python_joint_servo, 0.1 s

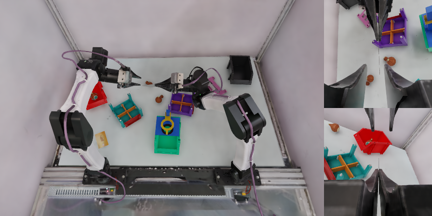R joints 29 111 64 56 -58 -19, 371 58 234, 4 100 8, 89 -7 45, 1. L joints -3 98 93 -64 67 98, 364 142 274, 9 -93 -36, -88 10 -47, 25. Camera -174 13 968, 50 3 -87, 1 -100 -3
right.servo_j([0.508, 1.941, 1.116, 0.985, -1.021, -0.328])
right.gripper.move(0.001)
left.servo_j([-0.055, 1.717, 1.616, -1.109, 1.167, 1.702])
left.gripper.move(0.025)

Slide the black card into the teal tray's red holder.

right.servo_j([0.516, 1.910, 1.105, 1.008, -0.994, -0.301])
right.gripper.move(0.000)
left.servo_j([-0.053, 1.736, 1.607, -1.092, 1.181, 1.694])
